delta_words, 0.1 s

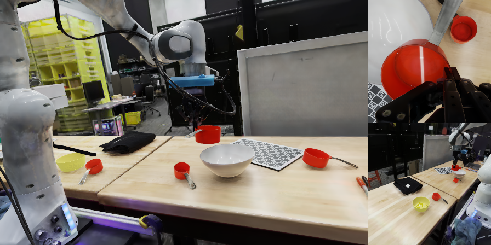R 12 212 784, -8 99 -9, -97 -6 22, 4. Camera 362, -3 23 97, 99 13 0

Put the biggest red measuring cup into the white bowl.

R right 23 up 3 near 33 tipnear 3 ccw 1 tipleft 1 close 3
